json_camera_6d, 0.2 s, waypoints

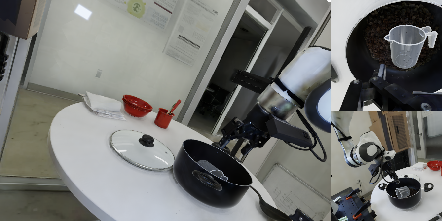R 196 120 618, -47 75 47, -87 -29 -41, 84. Camera 336, 41 -88 -23
{"arm": {"position": [0.196, 0.120, 0.618], "rotation": [0.166, 0.600, -0.783, -0.866, -0.290, -0.407], "gripper": 0.084}}

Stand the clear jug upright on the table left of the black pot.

{"arm": {"position": [0.176, 0.144, 0.639], "rotation": [0.155, 0.617, -0.771, -0.864, -0.293, -0.409], "gripper": 0.084}}
